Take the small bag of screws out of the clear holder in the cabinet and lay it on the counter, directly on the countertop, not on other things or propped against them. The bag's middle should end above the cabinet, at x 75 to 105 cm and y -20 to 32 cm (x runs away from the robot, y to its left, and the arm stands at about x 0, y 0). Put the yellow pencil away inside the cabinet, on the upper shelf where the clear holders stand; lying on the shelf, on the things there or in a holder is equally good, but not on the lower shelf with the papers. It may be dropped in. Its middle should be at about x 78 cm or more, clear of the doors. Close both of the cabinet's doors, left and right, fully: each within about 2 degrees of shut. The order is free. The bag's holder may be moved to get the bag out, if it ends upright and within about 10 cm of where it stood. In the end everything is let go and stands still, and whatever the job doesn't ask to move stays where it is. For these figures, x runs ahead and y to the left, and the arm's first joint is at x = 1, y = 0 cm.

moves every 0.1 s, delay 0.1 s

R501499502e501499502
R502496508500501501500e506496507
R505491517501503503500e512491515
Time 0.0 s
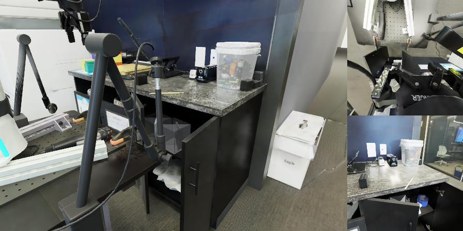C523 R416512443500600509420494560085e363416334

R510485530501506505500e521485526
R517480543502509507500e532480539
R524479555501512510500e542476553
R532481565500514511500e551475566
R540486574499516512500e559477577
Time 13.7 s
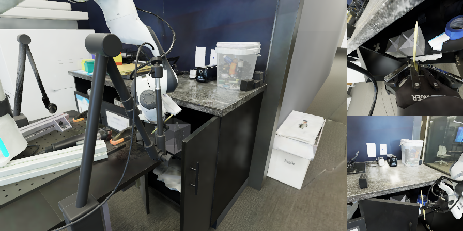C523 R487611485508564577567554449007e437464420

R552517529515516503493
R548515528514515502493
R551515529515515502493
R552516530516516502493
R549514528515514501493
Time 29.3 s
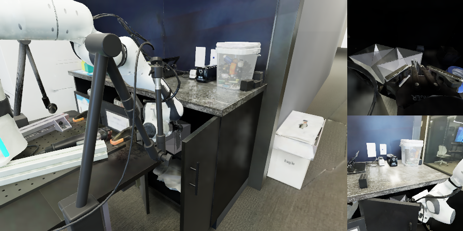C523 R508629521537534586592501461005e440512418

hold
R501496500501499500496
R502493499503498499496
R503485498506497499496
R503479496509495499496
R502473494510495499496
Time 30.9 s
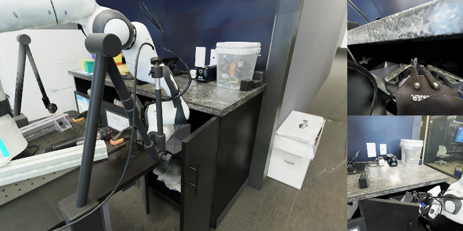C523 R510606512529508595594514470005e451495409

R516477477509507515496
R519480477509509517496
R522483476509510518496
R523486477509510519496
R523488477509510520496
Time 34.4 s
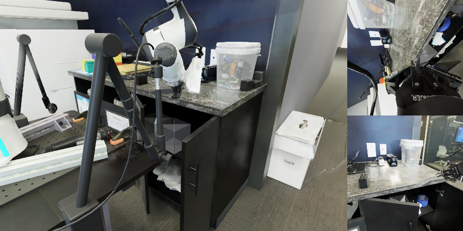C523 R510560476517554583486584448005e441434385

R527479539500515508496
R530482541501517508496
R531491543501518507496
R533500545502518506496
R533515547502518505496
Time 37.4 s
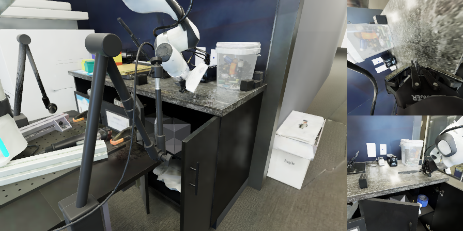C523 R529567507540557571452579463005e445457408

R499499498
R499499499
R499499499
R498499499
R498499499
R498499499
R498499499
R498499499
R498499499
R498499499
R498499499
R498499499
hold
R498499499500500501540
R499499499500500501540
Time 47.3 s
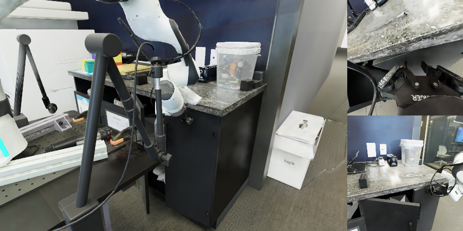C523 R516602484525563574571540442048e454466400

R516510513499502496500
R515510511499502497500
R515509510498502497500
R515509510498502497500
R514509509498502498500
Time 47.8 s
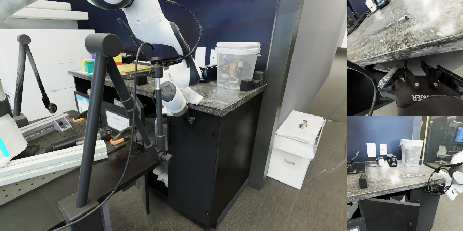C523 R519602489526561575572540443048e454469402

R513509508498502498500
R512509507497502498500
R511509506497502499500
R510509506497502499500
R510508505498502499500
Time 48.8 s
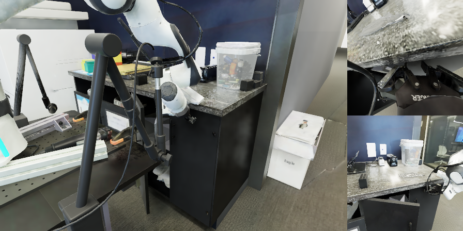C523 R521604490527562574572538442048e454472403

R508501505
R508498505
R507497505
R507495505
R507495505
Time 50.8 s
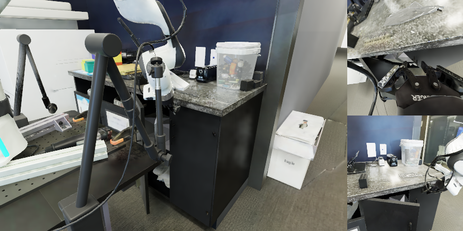C523 R497590489513571569574539445048e446452402

R441468495494491501500
R442469498494490500500
R453476495494492500500
R453477495494492500500e472469500
R452478495494492499500e472470500
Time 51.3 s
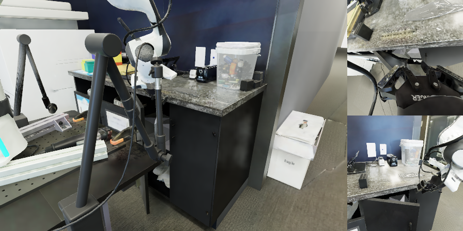C523 R481581494507574566578537450048e439443403

R448478496494492499500
R457482493495493499500
R455483493495493499500
R454485493495493499500
R449487494495492499500
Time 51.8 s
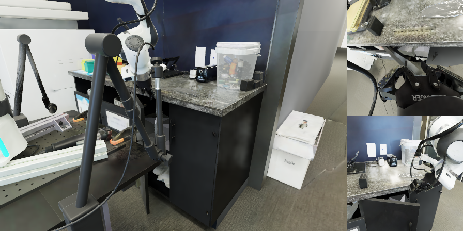C523 R468576499503577564582535455048e433439405

R458489491496494499500
R456492492496494499500
R454495492496494499500
R449496494496494499500
R459496491496495498500
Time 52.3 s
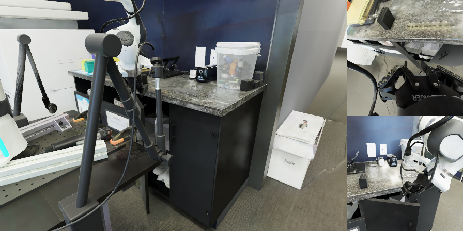C523 R454574504499579562585533459048e428437408

R460503491497495497500
R461509492497495497500
R468511491498495497500
R475522494498495497500
R481533497499496497500
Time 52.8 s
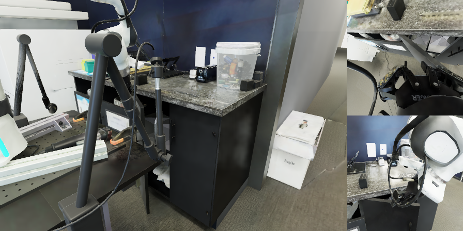C523 R440577506497581559587532462048e422437413

R488534497499497498500
R499541498500498499500
R509544499501499499500
R513539499e506526516
R522537500504502500500
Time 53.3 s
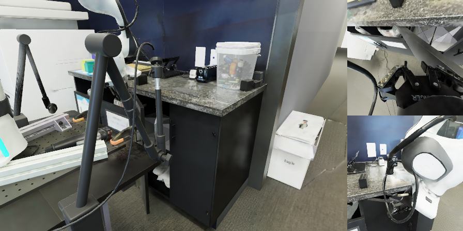C523 R437588507496581558587531463048e421444420

R528534503505504501500
R522524502504504500500
R529518504506507502500
R535513506509509503500
R529508505508508503500
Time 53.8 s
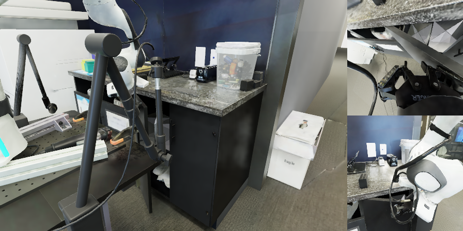C523 R446599510498578562585535459048e424453424

R534508506510512504500
R536508508512515506500
R538509513514517507500
R540510515515518507500
R540510517514517506500
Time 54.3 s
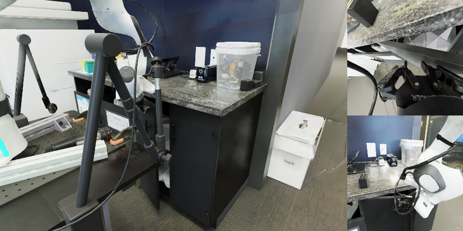C523 R458601515504569572575545453048e430459424

R536509517512515505500
R528507513508511503500
R522504512506508503500
R518502510504506502500
R515500509503505502500
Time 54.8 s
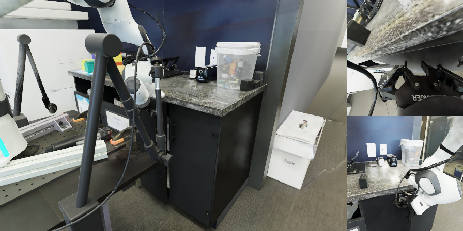C523 R469604522511561578566554449048e434467424

R513500506503504501500
R511501503502503501500
R510501502
R509502501
R510500502
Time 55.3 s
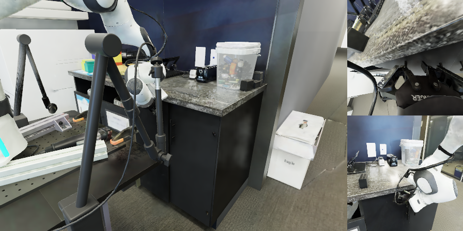C523 R472604525512559580564556448048e434470425

R511499503
R512497505
R511496505
R511495505
R511495505
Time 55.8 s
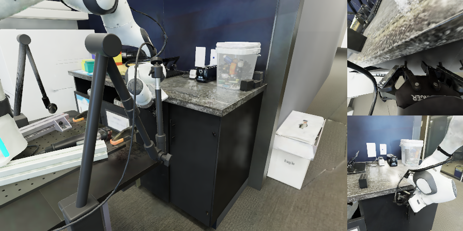C523 R472605525512560579563557447048e434471425

R511495505
R511495505
R511494505
R511494505
R511494505
R510493500
R508491495
R503486482
R498481468501500499500
R498481468
R492472456499498497500
R485464448497497496500
R480457443495496494500
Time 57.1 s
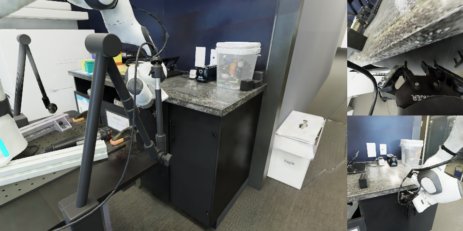C523 R473604519512561578564556447048e435467423

R479451442494495494500
R481455449494495494500
R483462455495496495500
R487473464496497496500
R489483471497498497500
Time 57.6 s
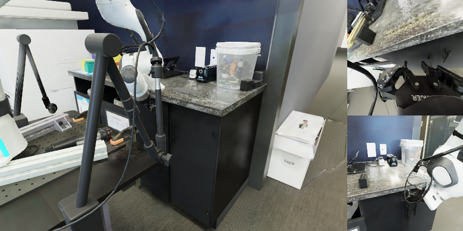C523 R469593508512565575569550447048e433452418

R492490476498499498500
R493494479
R494494481
R495493482
R496493484
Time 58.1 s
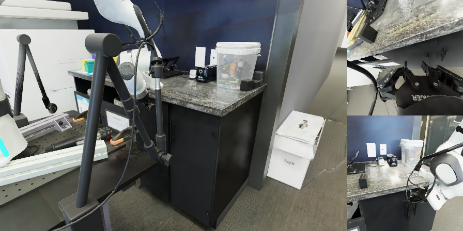C523 R468591505511566575570548447048e432449416

R495495487
R494497492
R494500497
R496502501
R498502502
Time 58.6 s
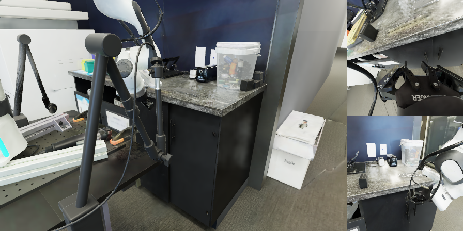C523 R467589501512566574570547446048e431445414

R501502503
R502502502
R502503502
R502503501
R501503501
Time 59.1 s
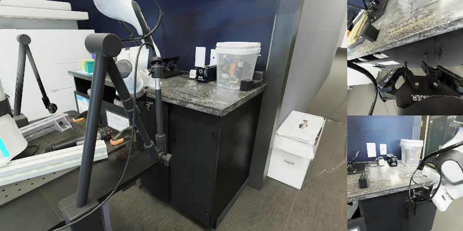C523 R466589501512566574570547447048e431445414

R501503501
R501503502
R501503502
R501503502
R501503502
R501502502
R501502501
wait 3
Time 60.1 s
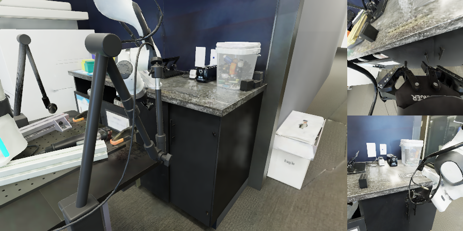C523 R467589502512566574570547447048e432446414

hold
hold
hold
hold
hold
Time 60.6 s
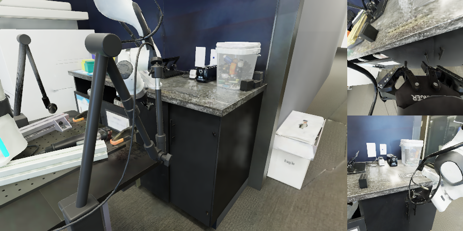C523 R467589502512566574570547447048e432446414

hold
hold
hold
hold
hold
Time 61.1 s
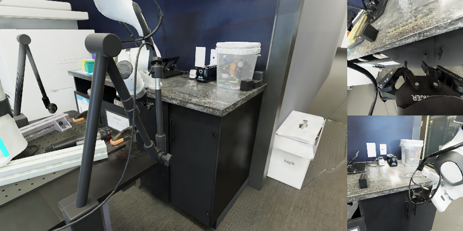C523 R467589502512566574570547447048e432446414

hold
hold
hold
hold
hold
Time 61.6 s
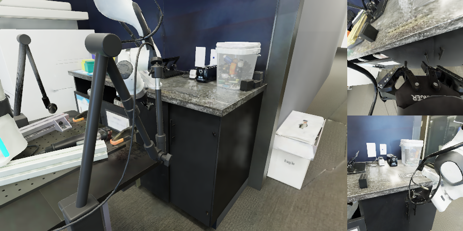C523 R467589502512566574570547447048e432446414

done
